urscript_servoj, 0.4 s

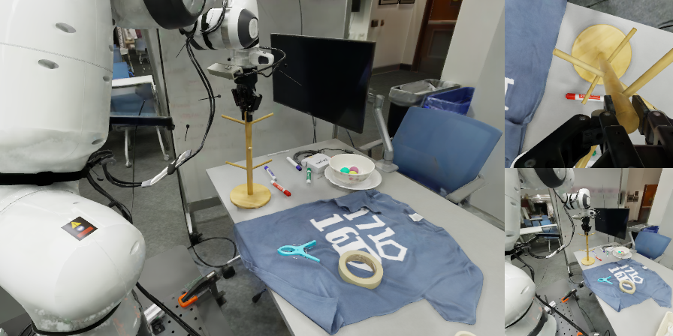R joints 30 25 11 -89 -4 113 36, 524 431 336, -2 2 -100, -10 100 2, 24. Camera 89 -321 637, 44 75 -50, 84 -53 -5
servoj([0.5235, 0.4325, 0.1891, -1.5546, -0.0631, 1.9751, 0.6212])
rq_move(186)

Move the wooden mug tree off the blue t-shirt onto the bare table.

servoj([0.5357, 0.4550, 0.1865, -1.5331, -0.0972, 1.9763, 0.6526])
rq_move(254)
